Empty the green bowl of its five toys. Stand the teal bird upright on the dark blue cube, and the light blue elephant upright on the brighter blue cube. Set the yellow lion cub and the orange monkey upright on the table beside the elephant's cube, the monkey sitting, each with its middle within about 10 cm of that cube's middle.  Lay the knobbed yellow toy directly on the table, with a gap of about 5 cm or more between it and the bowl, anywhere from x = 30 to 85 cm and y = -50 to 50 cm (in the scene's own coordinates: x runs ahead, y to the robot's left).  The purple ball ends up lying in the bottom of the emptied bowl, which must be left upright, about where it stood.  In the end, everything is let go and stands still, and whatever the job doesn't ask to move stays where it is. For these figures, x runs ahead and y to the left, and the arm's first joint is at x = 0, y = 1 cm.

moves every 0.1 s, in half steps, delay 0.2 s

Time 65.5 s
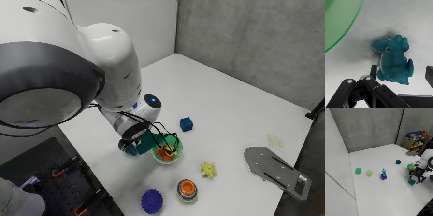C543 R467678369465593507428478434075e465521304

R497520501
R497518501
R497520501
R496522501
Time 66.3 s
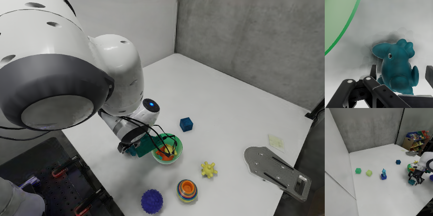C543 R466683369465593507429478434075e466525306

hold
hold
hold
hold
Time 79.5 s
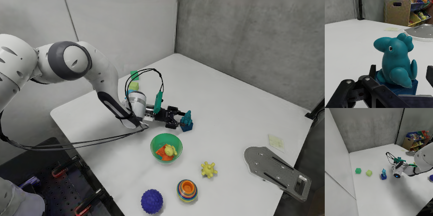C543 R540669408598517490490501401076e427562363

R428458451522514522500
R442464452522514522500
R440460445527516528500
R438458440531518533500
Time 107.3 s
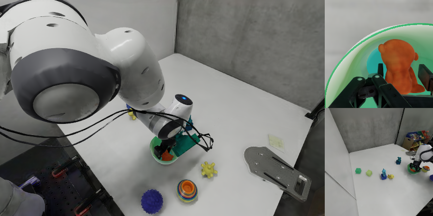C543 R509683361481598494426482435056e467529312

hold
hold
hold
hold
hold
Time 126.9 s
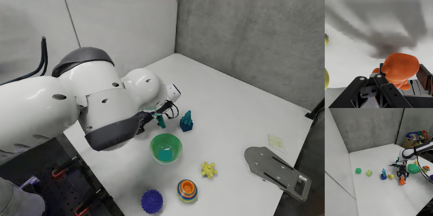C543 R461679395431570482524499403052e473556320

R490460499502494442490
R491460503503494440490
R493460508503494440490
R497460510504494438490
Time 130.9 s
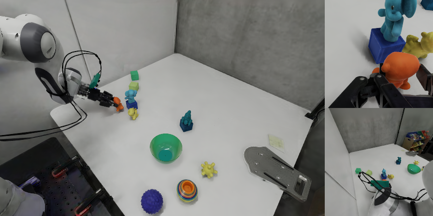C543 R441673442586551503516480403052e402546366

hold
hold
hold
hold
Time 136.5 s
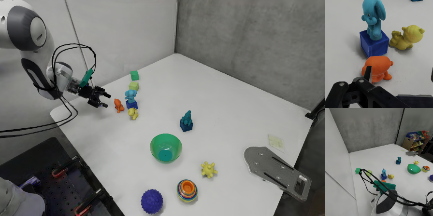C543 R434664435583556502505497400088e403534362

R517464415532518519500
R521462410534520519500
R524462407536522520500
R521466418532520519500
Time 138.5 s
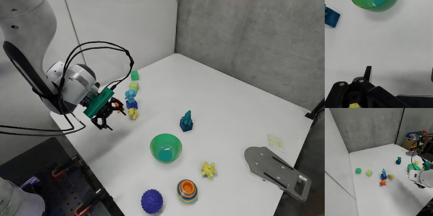C543 R459652384555584500437541434088e419498326

R524476413525532519500
R519478424522528516500
R522478419523532518500
R524478415523534518500
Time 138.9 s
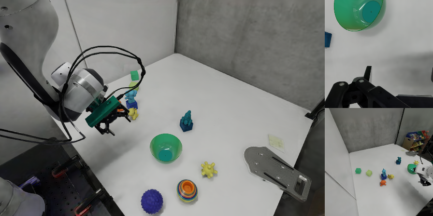C543 R464651375549587499426541446088e421495320

R515480427520530515500
R519480422520532517500
R521480418522536518500
R515482429520532517500
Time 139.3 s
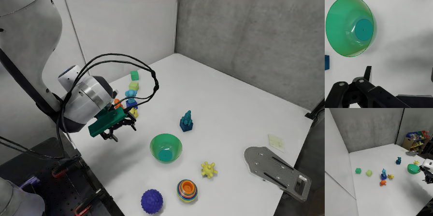C543 R470650364542591499416539462088e423493313

R519482424520536517500
R519482422519538519500
R512484432515534518500
R515484429515534518500
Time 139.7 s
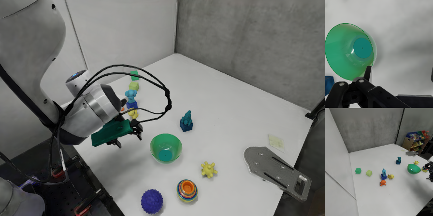C543 R477649352534594499408534482088e425492308

R519484424515536518500
R513486435516530516500
R517486430516532516500
R520488427516536516500
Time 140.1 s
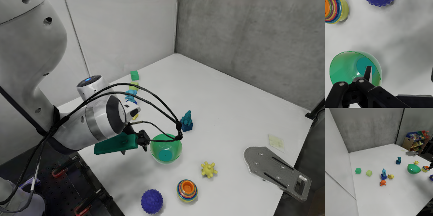C543 R482649342526596498403526501088e428492303

R515488435513530513500
R518490432511532512500
R521492431510534514500
R517490440509530511500
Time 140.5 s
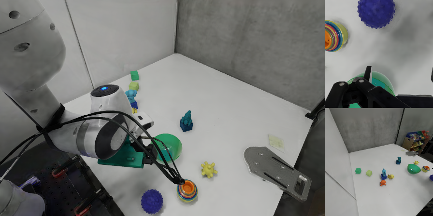C543 R488649331517598498404517520088e429492299

R522496432506532513500
R525502424504534514500
R524504432503530511500
R529508438503528511500
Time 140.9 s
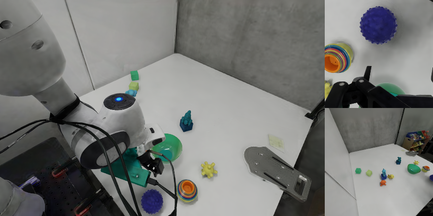C543 R492650324511599500407510535088e430492296

R526514445501526511500
R526516452501524511500
R524516459501522509500
R518512472500516506500
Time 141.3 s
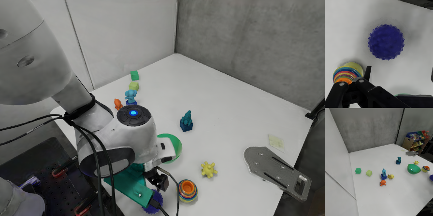C543 R496651313504600500414503551088e433493293

R510514482501510504500
R505516491
R502518492
R502520492
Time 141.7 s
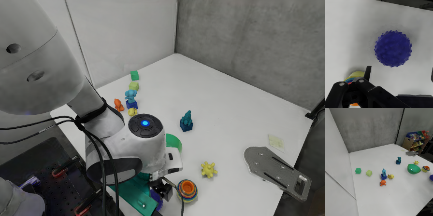C543 R499654309501600500418500557088e437495291

R505520491
R508520490
R509516490
R509510492
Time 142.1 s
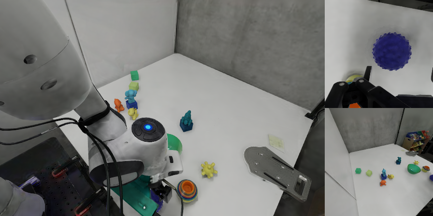C543 R498656309498600500418499558088e440496291

R509504492
R510500495
R510498495
R508498494
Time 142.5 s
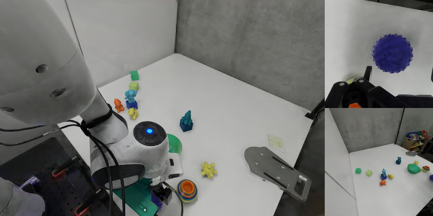C543 R498658309498600501419498558088e442497291

R506498496
hold
hold
R496500501
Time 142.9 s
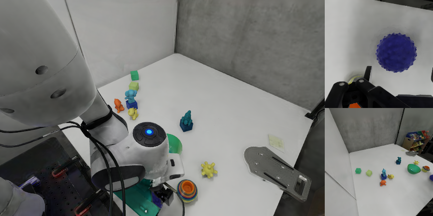C543 R499658308500600500418500558088e442497291

R496500501
R494500498
R496500499
hold
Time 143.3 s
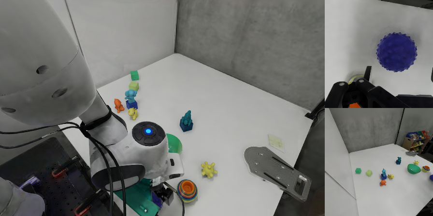C543 R499658308500600500419500558088e442497292

hold
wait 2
R498524499
R497550501
R496574501
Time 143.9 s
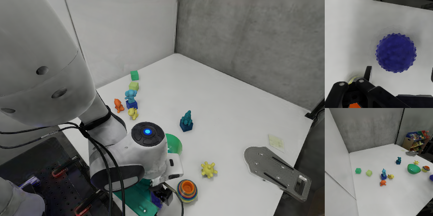C543 R499659308500600500419500558088e443498292

R497586503
R501584503
R510576503
R514564502
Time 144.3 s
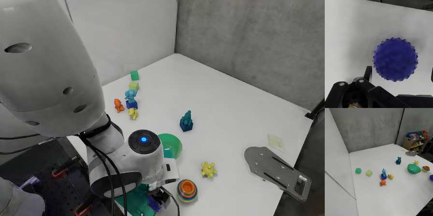C543 R497666308501600500419500558088e448502293

R516552503
R514538502
R514530502
R512526502
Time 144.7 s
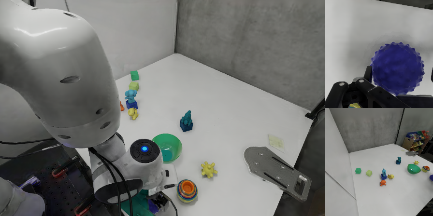C543 R497674308500600501419500558088e455508296

R513526500
R510528501
R508530501
R508526501
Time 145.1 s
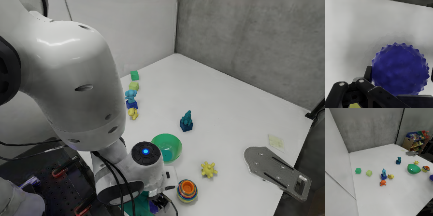C543 R497677308500600500419500558088e458511297

R508522502
R506516502
R506512502
R506510502
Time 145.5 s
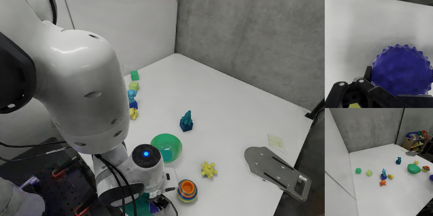C543 R498679308501600500419500558088e459513297

R506510502
R506508502
R504506501
R503504499
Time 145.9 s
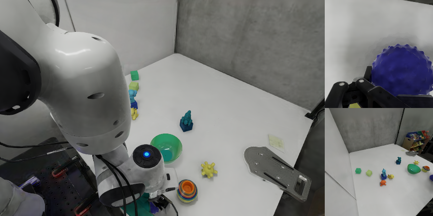C543 R498680308501600500419500558088e460514297

hold
hold
hold
hold
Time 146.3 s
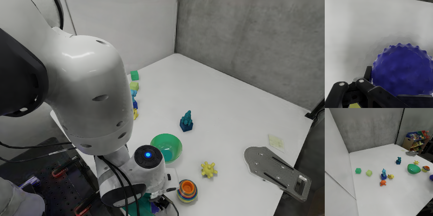C543 R499681308500600500419500558088e461514298

hold
R498498499499502502460
R498498499499502502460
R498498499499502502460
R498500499499500502460
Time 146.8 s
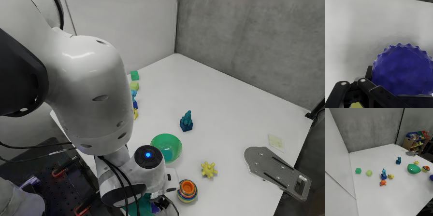C543 R499681308501600500419500558080e461514298

R498500499499500502460
R496500499499500502460
R498500499
R496500499
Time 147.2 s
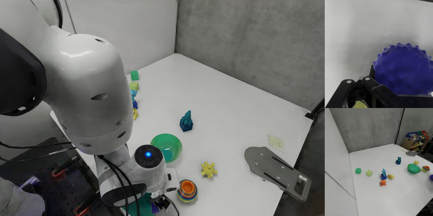C543 R499681308500600500419500559076e460514298

R498500499
R498500499
R498502499
R498502499
R497500501
R497500501
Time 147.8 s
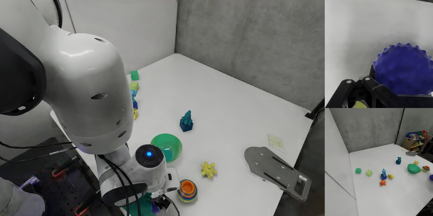C543 R499681308500600500419500559076e460514298

R497500501
R497500501
R497500501
R497500501
R497500501
R497500501
R497500501
R497500501
R497500501
R497476501
R497452501
R503420522
R512390542
R523374571
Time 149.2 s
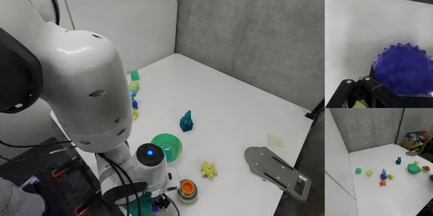C543 R498680308498600499419499559076e459512298

R528368589
R527386591
R526406588
R528424583
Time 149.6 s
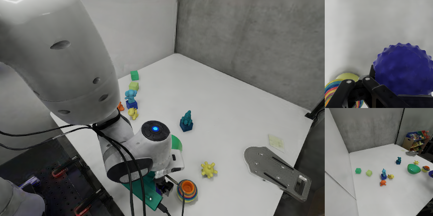C543 R501666319498600500419498558076e450504298

R532440582
R536448583
R539454586
R542462592
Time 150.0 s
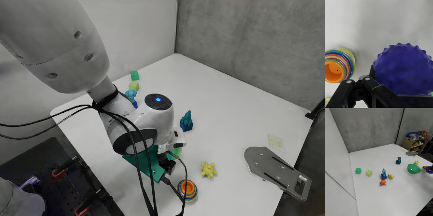C543 R502655332498600500418498558076e442499301

R543468594
R542474596
R542490592
R541504581
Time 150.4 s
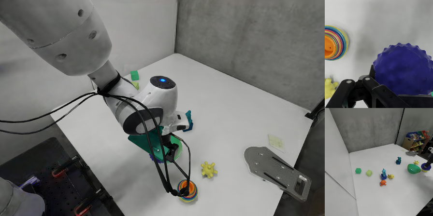C543 R505650345498600499418499558076e441499304

R539514568
R536518556
R536516545
R532510531
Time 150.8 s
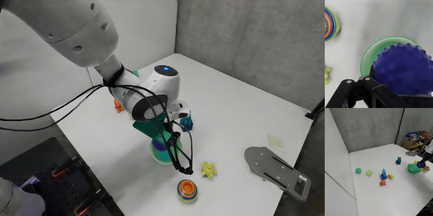C543 R508650356498600500419499558076e443501308

R530510523
R529512516
R527514513
R525516513
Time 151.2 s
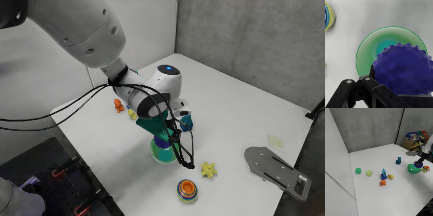C543 R509652361498600500419498558076e445504311

R525518513
R525518513500502494490
R528512511500500494490
R529508509500500494490
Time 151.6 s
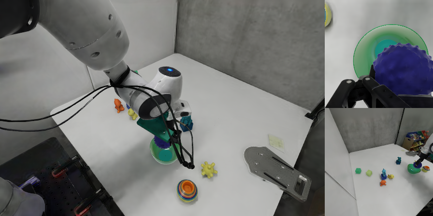C543 R509654362497600500419497559076e447505312

R530504506501500492490
R528500505499500491490
R527500502499500491490
R527500502499500491490
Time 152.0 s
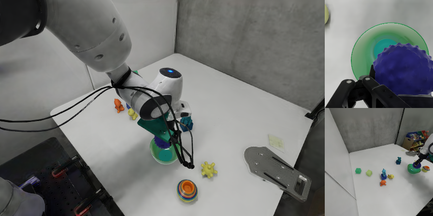C543 R509655363496600500419497559076e448507312

R524500504500500494490
R518502504
R510502501
R504502501
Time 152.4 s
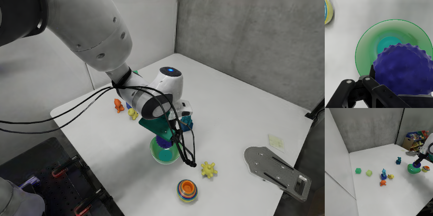C543 R511655363499600499419499559076e448507313

hold
hold
hold
hold
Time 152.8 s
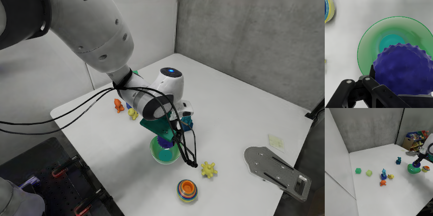C543 R512656363500600500419500559076e449508313

hold
R499520497
R499544497
R499572497
R499588497
R500584500
R504574501
R507560504
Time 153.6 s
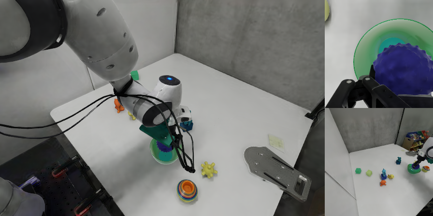C543 R512664363500600500419500559076e452512315

R507548504
R507532504
R506528502
R506524502
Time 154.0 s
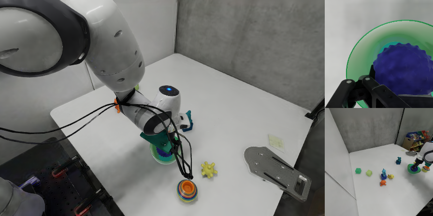C543 R511673363499600500419500559076e456518318

R504522501
R504524501
R502524501
R502524501
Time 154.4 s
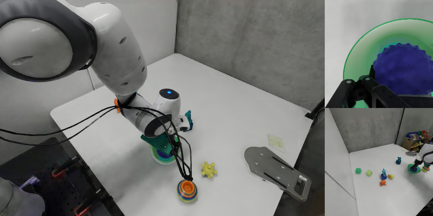C543 R512676363499600500419500559076e458520319

R503520499
R504514499
R504508499
R504504501
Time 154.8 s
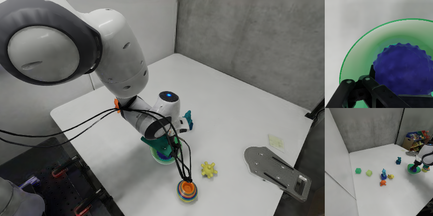C543 R512679363499600500419500559076e459522320

hold
hold
hold
hold
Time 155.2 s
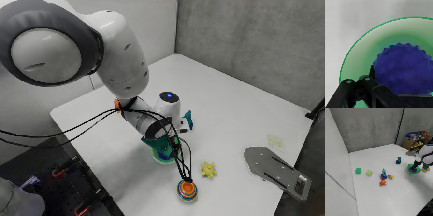C543 R512679363500600500419500559076e459523320

R501502498500500500514
R500502500500500500511
R500500500500500500511
R500500500500500500506
hold
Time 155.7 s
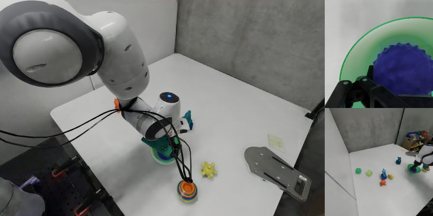C543 R512680363500600500419500559084e459523320

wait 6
R498482499
R498466499
R498446499
R496430499
R491406495
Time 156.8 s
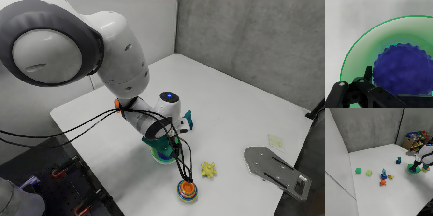C543 R513679363500600500419500559087e459522320

R482388492
R478364489
R475346487
R471340484500502506500
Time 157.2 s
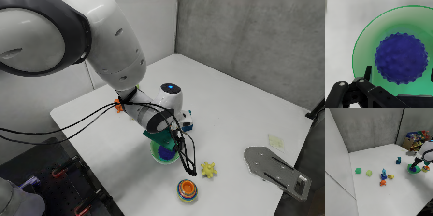C543 R516669365502600500419502559087e455516318

R470342482500500506500
R468366481500498506500
R468390481502498507500
R468432483502496507500
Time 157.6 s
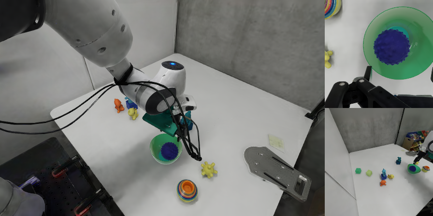C543 R516648365503600499420503560087e446505313

R470462484501496509500
R471484486501496509500
R474492489501496509500
R476492490502496507500
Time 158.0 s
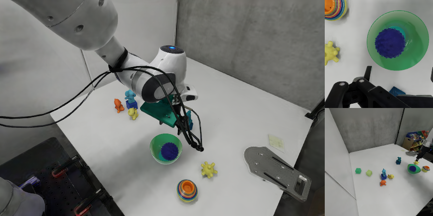C543 R515638364503600499420503560087e440500309

R477490493502496507500
R482488492503498505500
R487488494
R493490496
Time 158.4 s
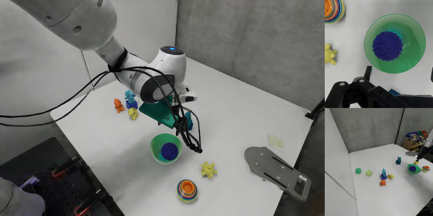C543 R513639364501600500420501559087e440499309

R496494499
hold
hold
R504504501
